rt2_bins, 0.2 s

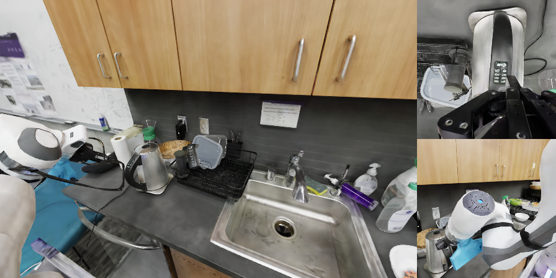R 385 301 259, 66 -9 -75, 7 100 -6, 0. Camera 31 -291 638, 81 36 -47, 38 -92 -5

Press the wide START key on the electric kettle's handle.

0 128 128 128 128 128 128 255
